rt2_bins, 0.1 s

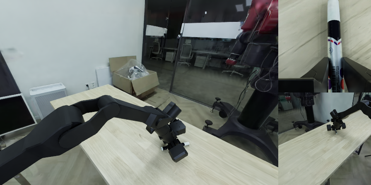R 606 -193 15, 47 -34 -82, -58 -81 0, 12. Camera 219 -275 462, 69 56 -45, 65 -76 5

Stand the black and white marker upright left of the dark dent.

0 129 128 132 128 127 128 237
